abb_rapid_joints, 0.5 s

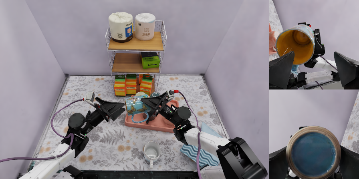R joints 28 81 33 61 -24 87, 302 -29 276, 60 78 19, 24 6 -97, 86. L joints -26 56 30 36 23 -80, 257 73 311, 66 -73 16, -29 -5 96, 84. Camera -97 12 862, 64 0 -77, 0 -100 0
T_ROB_R: MoveAbsJ [27.6,81.4,32.6,60.8,-24.0,86.6], vmax, fine, tool0;
T_ROB_R: g_MoveTo 85.6;
T_ROB_L: MoveAbsJ [-26.0,55.6,29.6,36.3,22.8,-79.9], vmax, fine, tool0;
T_ROB_L: g_MoveTo 84.5;

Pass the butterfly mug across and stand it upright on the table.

T_ROB_R: g_MoveTo 44.8;
T_ROB_L: MoveAbsJ [-31.8,62.8,32.9,40.7,15.9,-78.3], vmax, fine, tool0;
T_ROB_L: g_MoveTo 55.2;
